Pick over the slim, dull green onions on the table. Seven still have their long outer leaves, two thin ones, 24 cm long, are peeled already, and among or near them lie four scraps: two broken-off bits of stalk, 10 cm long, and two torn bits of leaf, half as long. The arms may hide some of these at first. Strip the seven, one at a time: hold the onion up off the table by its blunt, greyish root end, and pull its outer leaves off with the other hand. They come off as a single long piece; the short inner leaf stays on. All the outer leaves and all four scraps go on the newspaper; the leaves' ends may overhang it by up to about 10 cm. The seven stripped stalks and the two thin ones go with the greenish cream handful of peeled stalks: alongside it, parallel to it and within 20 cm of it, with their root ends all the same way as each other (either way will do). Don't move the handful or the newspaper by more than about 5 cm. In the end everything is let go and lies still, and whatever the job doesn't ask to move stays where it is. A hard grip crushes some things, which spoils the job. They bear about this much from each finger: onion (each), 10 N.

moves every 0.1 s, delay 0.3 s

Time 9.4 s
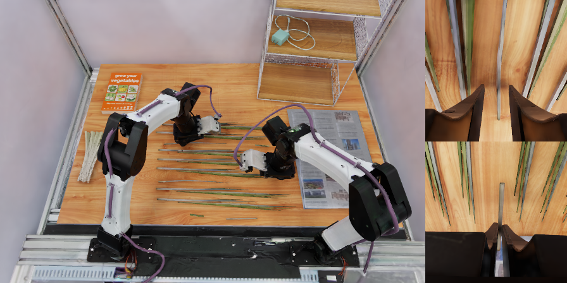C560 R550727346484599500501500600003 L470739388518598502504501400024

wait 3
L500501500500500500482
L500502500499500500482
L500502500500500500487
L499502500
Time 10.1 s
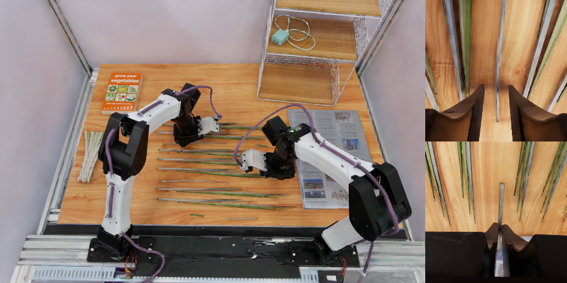C560 R550727346484599500501500600003 L470739387518598502504501400021

L499495500
L499488499
L496469497500500500507
L494450496
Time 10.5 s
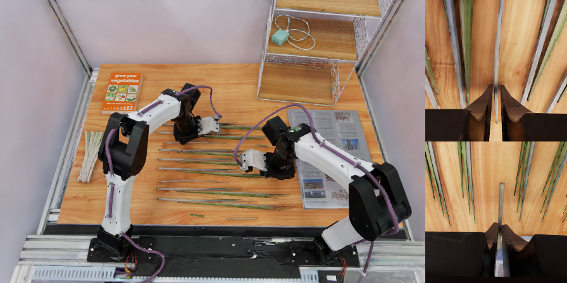C560 R550727346484599500501500600003 L471739388518598502504501400005

L490432494
L486419491
L485429489
L486446487
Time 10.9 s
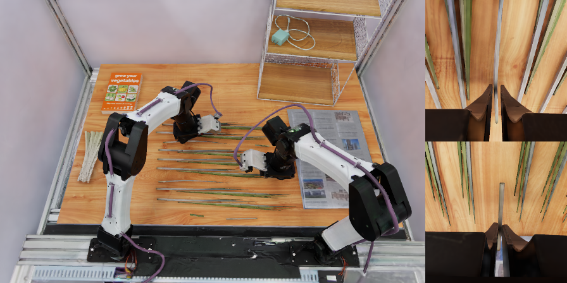C560 R550727346484599500501500600003 L471733388518598501504500400005

L486471488497500501500
L487486490497500502500
L490490494
L492490498
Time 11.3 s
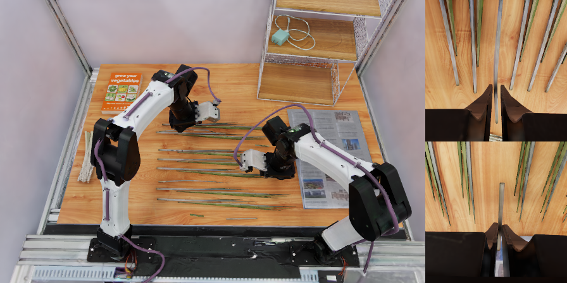C560 R550727346484599500501500600003 L470716386519598503504503400005

L493490499
L493490500
L494490500
L495491501
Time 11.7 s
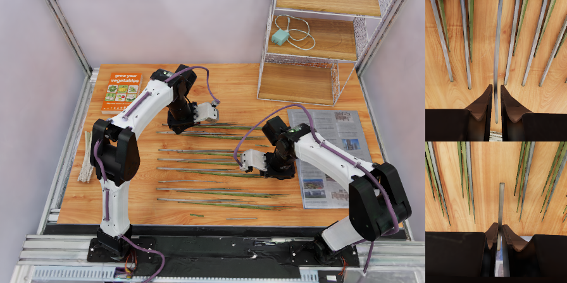C560 R550727346484599500501500600003 L469716385518598501504500400005

L498492501
L499494501
L500497501
hold
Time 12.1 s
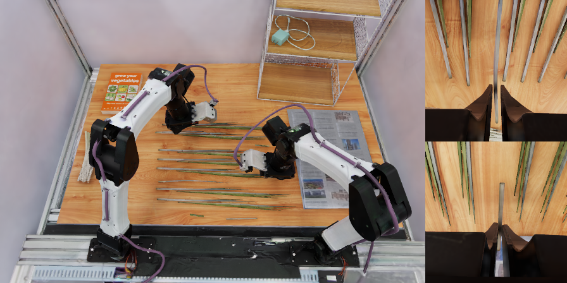C560 R550727346484599500501500600003 L467715384518598501504500400005

hold
hold
hold
hold
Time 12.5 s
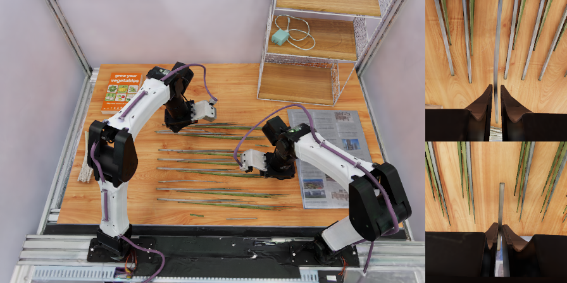C560 R550727346484599500501500600003 L467713385518598502504501400005

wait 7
R504500501500502500500 L498502499500497500500
R508500503501505500500 L496502498500495500500
R518500505502511500500 L489504493500488499500
R527500507503517501500 L483503490500482499500
R535500509504522501500 L477502488501475498500
R540499511506526502500 L476500490503472498500
R540497513507527502500 L476502489503470497500
R540497514508528502500 L477504489503469497500
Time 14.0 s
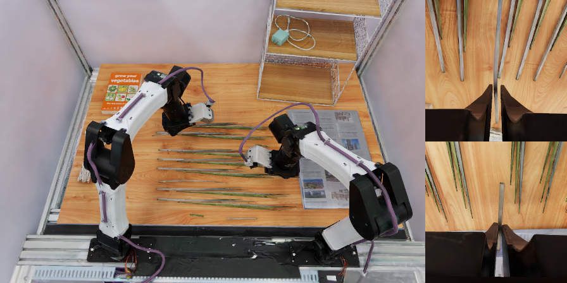C560 R556728348484599501511501599003 L464715382518598502512500401005

R540498514507528501500 L477505490503468497500
R540499514508528501500 L477505491503468497500
R539501513507527501500 L477505491503468497500
R539503513507527501500 L477505491503468497500
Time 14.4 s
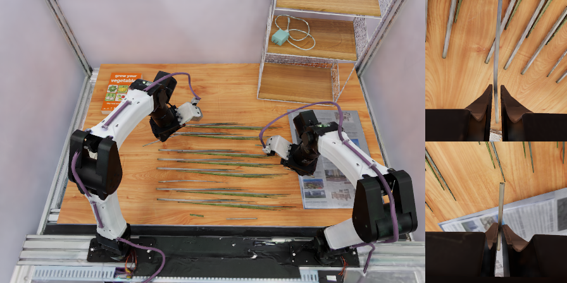C560 R569728351484598509537498593003 L456716377517598509538502407005

R531508510503523500500 L477506491502468497500
R525514507500519500500 L477506491502468497500
R513522501495512500500 L476506491502468498500
R507526497492508500500 L476507490502468498500
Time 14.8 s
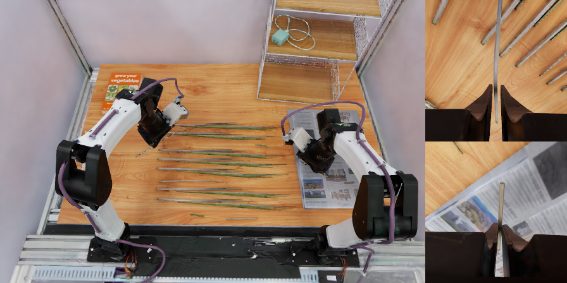C560 R583728355487597518563494577003 L447717372515598516565503424005

R503520497494505500500 L476506490503468498500
R502514497496504500500 L476506490503468498500
R502507499499503499500 L475507490503469498500
R502504499 L475507490503469498500
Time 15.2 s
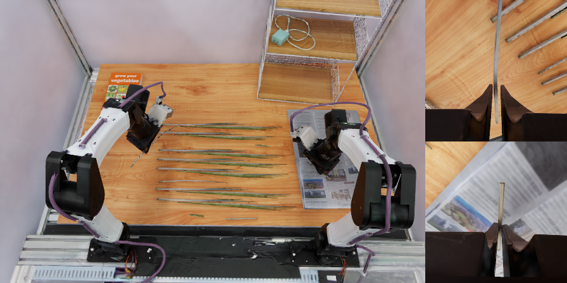C560 R586734355487598513569499572003 L440719369512597520582502443005

R501503499500503499518 L476511489502470498500
R501503499500503499518 L478515488502471498500
R499499500500501499514 L483526487499477498500
R497494501500499499500 L487535486497482499500
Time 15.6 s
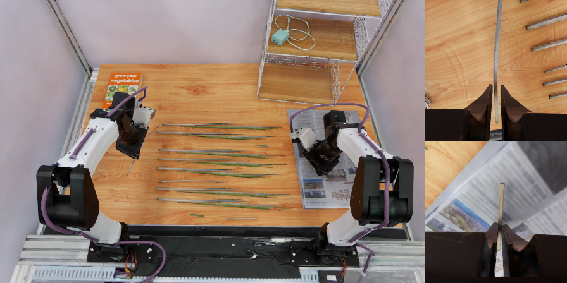C560 R586735355487598511569501572005 L432720364507597525595502469005

R487486507500494499500 L493539489494489500500
R479478513501489499500 L496539491492493500500
R468474522502485499500 L498531497492496500500
R462477524501483499500 L498524498493497500500
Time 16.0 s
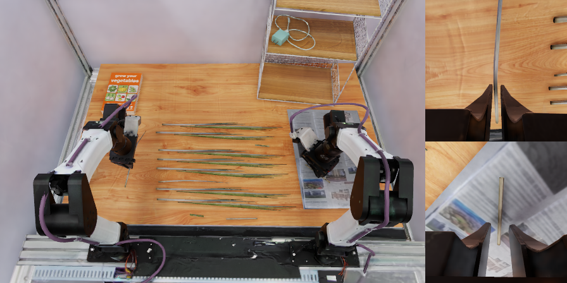C560 R586735355487598511570501572021 L427727358503597524599500489005

R463483521500483499500 L499517499495497500500
R462490519499483499500 L499512499497497500500
R462493520499484499500 L499510499497497500500
R460495523500483499500 L499509498497498501500
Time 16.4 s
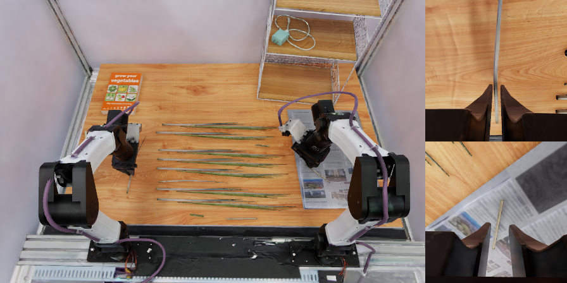C560 R577729362485598513560499580021 L427734356502598517600499491005

R468495519501486499500 L499509497497498501500
R468497519501486499500 L499509497497498501519
R467499519501486499500 L499509497497498500519
R461501524502484499500 L499508497497498500515
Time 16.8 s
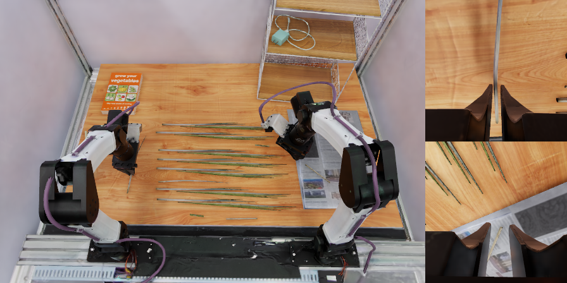C560 R565728369484598509547499588021 L427735356502598517600499492005

R467501519502486499500 L499505497
R468503519502485500500 L500500499499500500500
R468505521503485500500 L501497500500502500500
R466506523503485500500 L501496500500503500500
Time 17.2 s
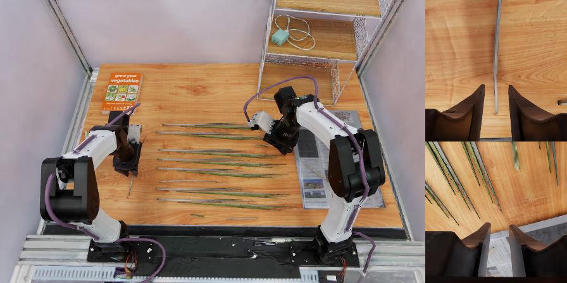C560 R554730375483598507534500594021 L427737356502599515600499493023

R465508520502485500500 L504490500501509500500
R468508518503486500500 L508484499501514500500
R477503515503489501500 L512476499501521500500
R484500510503492501500 L517469500502527500500
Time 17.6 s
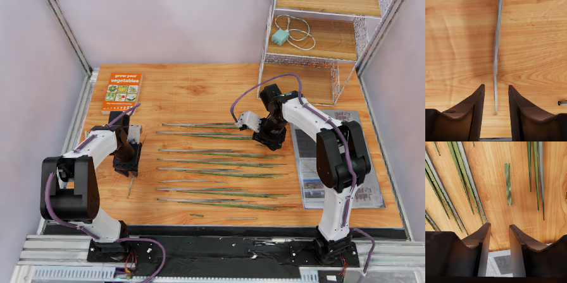C560 R547733380483598505525499597021 L427737356502599515600499493023

R489497507503494501500 L523467502504531499500
R490495506503495501500 L526469501504533499500
R490495506503496501500 L530477498503533499500
R490495506503496501500 L533482497502533498500
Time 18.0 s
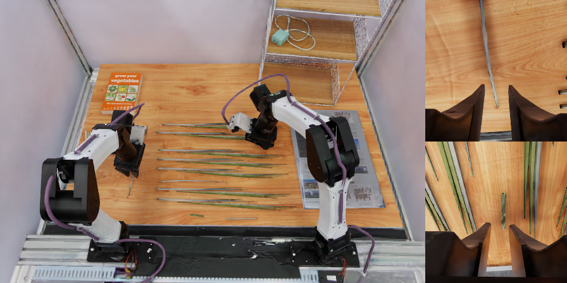C560 R542736382483598503517500599021 L429733355503599514597501475023

R490495506503496501500 L535486498503533498500
R491495506503496501500 L537486499503533497500
R492495505502497501500 L538487500504533497500
R495497503 L539487501504533497500
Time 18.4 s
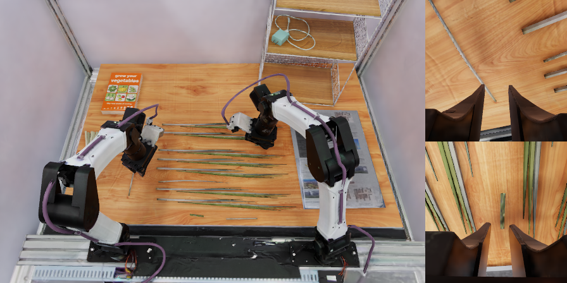C560 R542736383483598504516499599021 L437730354506599513586501448023

R498499501 L538489501503533497500
L538490501503532497500
R501501499 L538495501502532497500
L538499499502532497500
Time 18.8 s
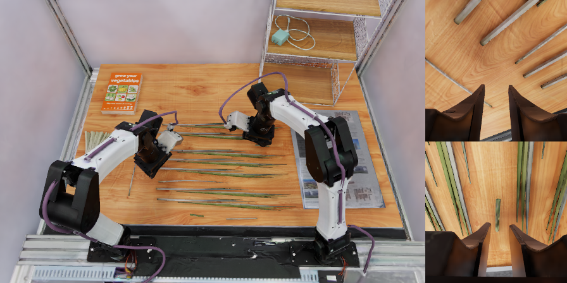C560 R540735384482598506513497599021 L446730353509599512570502428023

L537503500502533497500
L536503503502531496500
L530502504502525496500
L527501505502522495500
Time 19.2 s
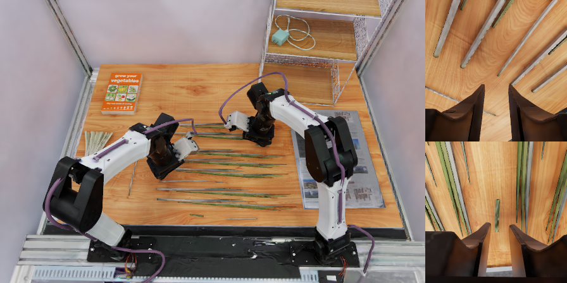C560 R540735384482598505513497599021 L456731351512599509544503410023

L525499505503519495500
L525498505503518495500
L524498504502517495500
L520497503501513496500
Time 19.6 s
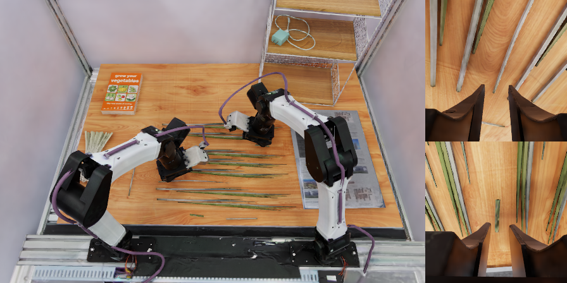C560 R540735384482598505513497599021 L461733351513599506527502404023

L519496503501512496500
L520496503502512496500
L521496503502513495500
L520496503501512495500
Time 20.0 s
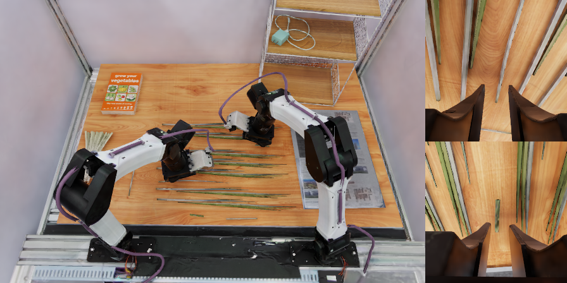C560 R540735384482598505513497599021 L464735351514599505516503401023

L517495503501510495500
L515495503501508496500
L515494503501507496500
L514493503501506496500
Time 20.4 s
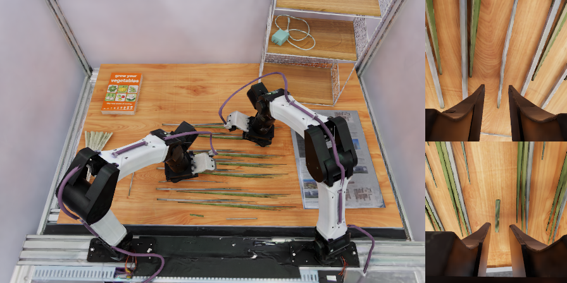C560 R540735384482598505513497599021 L466736351515599505510504401023

L513493503500506496500
L513493503501505496500
L511494502500504496500
L507497499499503498500
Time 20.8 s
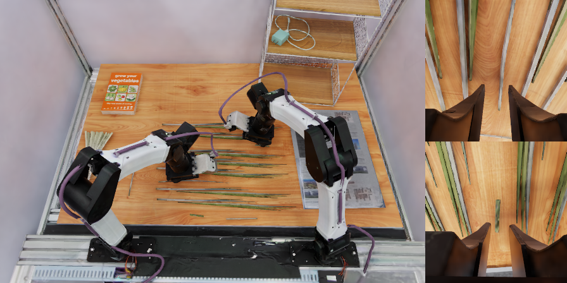C560 R540735384481598505513497599021 L467736351515599505507504400023

L502499498
hold
L498500497
L498501498
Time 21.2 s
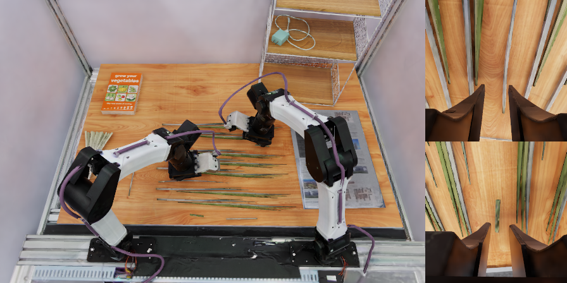C560 R540735384481598505513497599021 L470734352519598505503505400023

L498500498
L498500499
hold
hold
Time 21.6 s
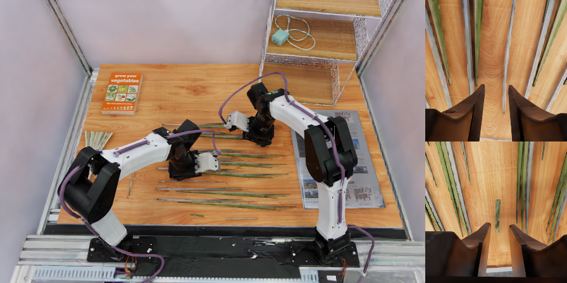C560 R540735384481598505513497599021 L470734352519598505503504400023

hold
hold
R500503499500502500500
R500506499499504499500
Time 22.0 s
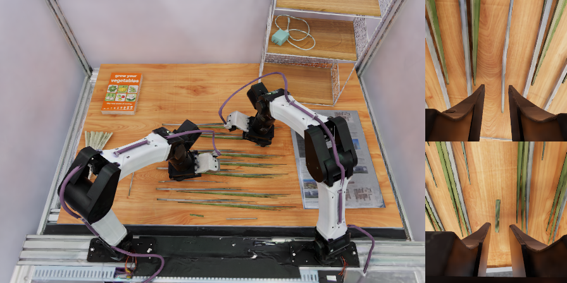C560 R540735384481598505513497599021 L470734352519598504503503400023

R500507499498505499500
R501510498498505499500
R501512498497504499500
R501510498498503499500
R501510498498502499500
R501511498498502499500
R501510498498502499500
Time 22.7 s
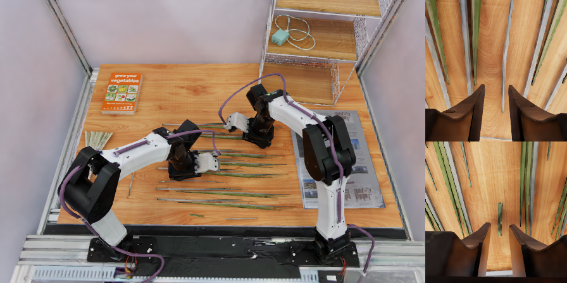C560 R540737384482598503515499599021 L470734352519598504503503400023

R502511498498502498500
R502512498498502498500
R502512498498502498500
R500500500500500500500
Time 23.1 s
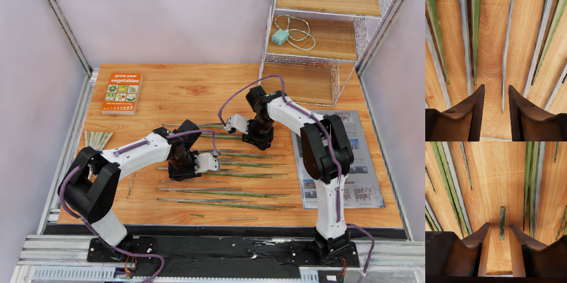C560 R540739383483599501515501599021 L470734352519598504503503400023

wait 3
R500502500500500500489
R500503500500500500489
R500503500500500500491
R500502499
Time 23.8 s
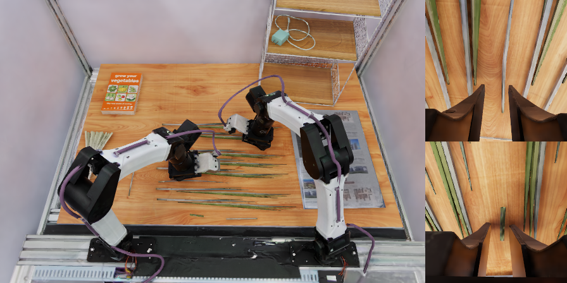C560 R540739383483599501516501599019 L470734352519598504503503400023

R500495499
R500488500
R506471499
R511454500
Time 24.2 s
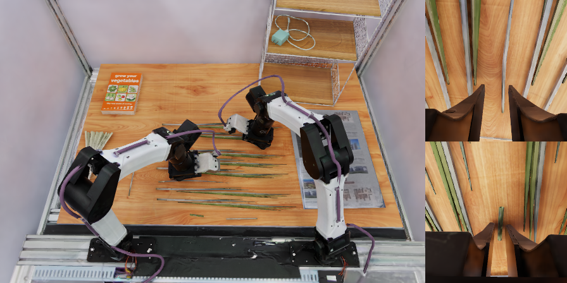C560 R540739383483599501516501599012 L470734352519598504503503400023

R515449497
R518448495
R515459494
R510470493
R504480494
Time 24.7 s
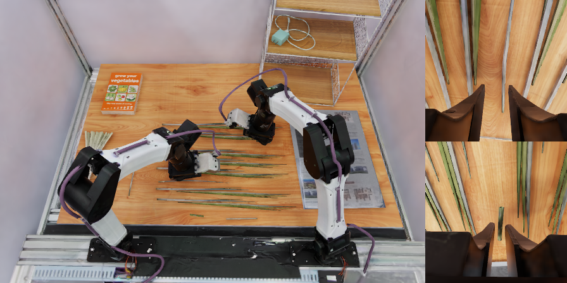C560 R541732384484599500516502599011 L470734352519598504503504400023

R502484495
R502485497
R501485498
R501485499503499501500
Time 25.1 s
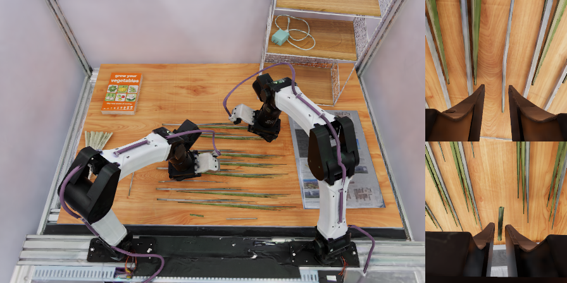C560 R544727383484599500516503599011 L470734352519598504503504400023

R501488500
R500493501
hold
R500503501
